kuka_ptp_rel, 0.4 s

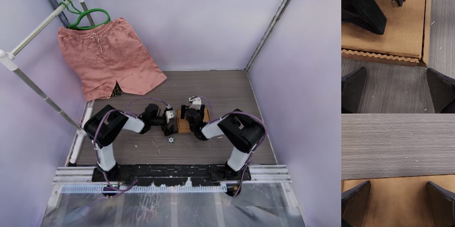R joints 39 103 32 45 37 16, 365 -126 49, 94 -1 -35, -1 -100 0, 78. L joints -37 110 42 36 38 21, 278 -24 26, 15 -89 -42, -98 -18 2, 88. Camera -116 -7 855, 49 1 -87, -1 -100 -1

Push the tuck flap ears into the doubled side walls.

R: PTP_REL {A1 -0.55, A2 0.88, A3 0.98, A4 0.53, A5 -0.36, A6 -0.60}
R: GRIP(77.8)
L: PTP_REL {A1 -0.07, A2 0.00, A3 0.06, A4 -0.03, A5 -0.03, A6 -0.02}
L: GRIP(87.6)
